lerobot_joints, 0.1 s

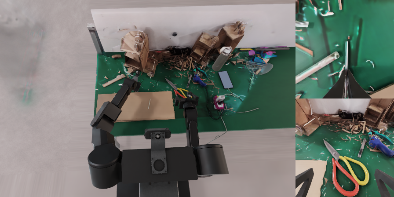R joints 2 5 -1 -113 -4 -1 44, 440 -223 117, 92 1 -38, 2 -100 2, 100. L joints 43 -14 -44 63 37 2 -67, 574 107 13, 34 -17 -92, -45 -89 0, 3. Camera -40 44 1130, 42 -2 -91, -4 -100 0
{"right_j1.pos": 2.3, "right_j2.pos": 5.5, "right_j3.pos": -0.8, "right_j4.pos": -113.2, "right_j5.pos": -4.5, "right_j6.pos": -0.6, "right_j7.pos": 43.6, "right_grip.pos": 100, "left_j1.pos": 43.0, "left_j2.pos": -13.9, "left_j3.pos": -44.5, "left_j4.pos": 62.9, "left_j5.pos": 36.8, "left_j6.pos": 2.3, "left_j7.pos": -67.4, "left_grip.pos": 3}

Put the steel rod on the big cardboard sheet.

{"right_j1.pos": 2.3, "right_j2.pos": 5.5, "right_j3.pos": -0.8, "right_j4.pos": -113.2, "right_j5.pos": -4.5, "right_j6.pos": -0.6, "right_j7.pos": 43.6, "right_grip.pos": 99, "left_j1.pos": 43.4, "left_j2.pos": -14.6, "left_j3.pos": -44.0, "left_j4.pos": 66.7, "left_j5.pos": 37.1, "left_j6.pos": 3.4, "left_j7.pos": -71.0, "left_grip.pos": 0}
